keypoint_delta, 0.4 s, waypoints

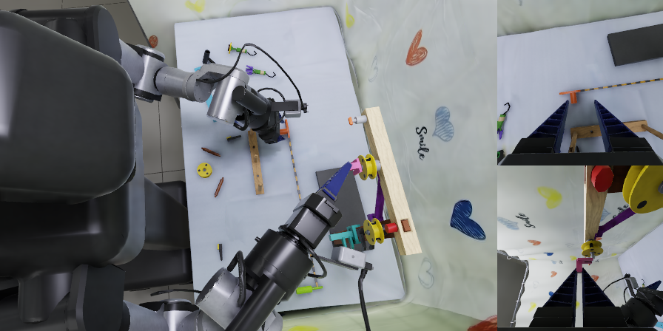R 164 513 140, 68 2 74, -5 100 2, 11. L 100 879 360, 57 82 4, 2 3 -100, 53. Camera 970, 0 96 27, 100 0 0

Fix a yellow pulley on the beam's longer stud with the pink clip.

R506491504502504497506484495 L513527524470519509454525499
